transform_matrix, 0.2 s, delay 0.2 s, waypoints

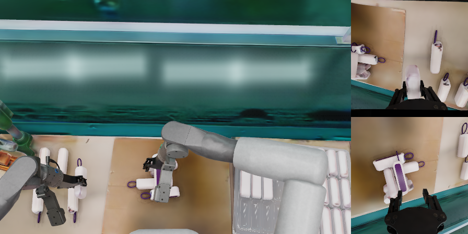R 382 60 165, -2 28 -96, 1 96 28, 49. L 331 316 135, 13 -25 -96, -14 95 -27, 28. Camera 59 -4 1197, 45 0 -89, 2 -100 1
right matrix: -1.000 0.008 -0.015 0.382 0.003 0.960 0.281 0.060 0.017 0.281 -0.960 0.165; gripper: 0.049
left matrix: -0.981 -0.144 0.128 0.331 -0.172 0.953 -0.251 0.316 -0.086 -0.268 -0.959 0.135; gripper: 0.028

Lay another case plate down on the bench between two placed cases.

right matrix: -0.992 -0.056 0.112 0.357 -0.053 0.998 0.025 0.055 -0.113 0.019 -0.993 0.115; gripper: 0.051
left matrix: -0.975 -0.143 0.168 0.309 -0.146 0.989 -0.006 0.416 -0.165 -0.031 -0.986 0.085; gripper: 0.000
